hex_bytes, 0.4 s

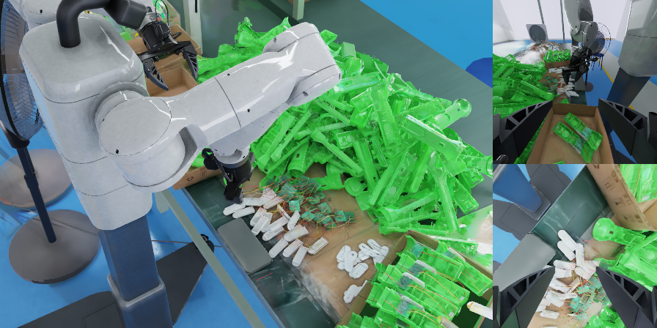R -1 1045 933, 14 97 20, 26 -23 94, 66. L -170 879 1161, 48 43 -77, -85 0 -53, 88. Camera 1141, 0 71 70, 100 0 0

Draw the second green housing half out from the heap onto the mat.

8DA9008926D88042D2455800800800800800800000
